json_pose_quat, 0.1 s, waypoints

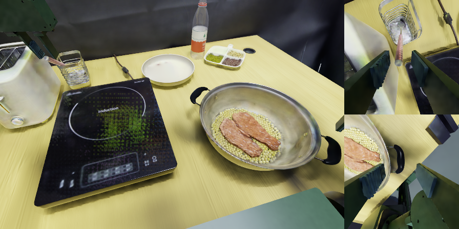R 230 -394 146, -3 5 -100, -78 -63 -1, 55. L 683 228 162, 20 -6 -98, -27 -96 0, 37. Base. Head -14 47. Camera 144 -17 389, 66 -16 -74, -25 -97 -1
{"right": {"position": [0.230, -0.394, 0.146], "rotation": [0.017, -0.903, 0.429, 0.026], "gripper": 0.055}, "left": {"position": [0.683, 0.228, 0.162], "rotation": [0.015, 0.986, -0.134, 0.103], "gripper": 0.037}, "base": [0.000, 0.000, 0.000], "head": [-0.243, 0.822]}

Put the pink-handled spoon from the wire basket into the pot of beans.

{"right": {"position": [0.230, -0.395, 0.144], "rotation": [0.016, -0.902, 0.430, 0.032], "gripper": 0.035}, "left": {"position": [0.688, 0.228, 0.134], "rotation": [0.016, 0.985, -0.138, 0.099], "gripper": 0.036}, "head": [-0.243, 0.815]}
